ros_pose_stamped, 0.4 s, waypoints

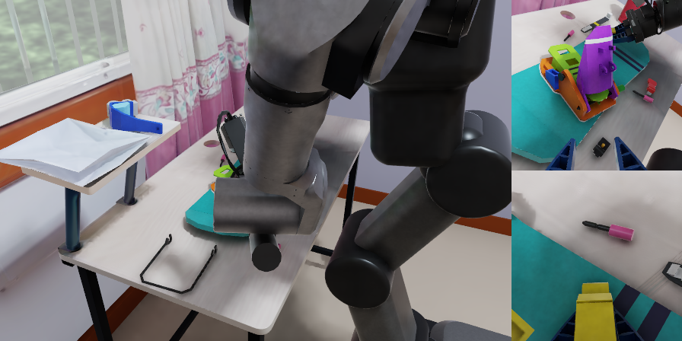R 382 -200 39, 55 47 -68, 64 -77 -1, 20. L 204 205 203, 43 -82 -38, -74 -56 38, 27. Camera -64 816 601, 35 -79 -50, -91 -41 0
right_pose: {position: {x: 0.3823, y: -0.1997, z: 0.0386}, orientation: {x: -0.863, y: -0.311, z: -0.371, w: 0.141}}
right_gripper: {position: 0.0196}
left_pose: {position: {x: 0.2038, y: 0.2049, z: 0.2027}, orientation: {x: 0.785, y: -0.272, z: 0.406, w: 0.381}}
left_gripper: {position: 0.0268}

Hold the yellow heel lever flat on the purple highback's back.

right_pose: {position: {x: 0.3813, y: -0.2004, z: 0.0366}, orientation: {x: -0.863, y: -0.311, z: -0.371, w: 0.141}}
right_gripper: {position: 0.0322}
left_gripper: {position: 0.0255}
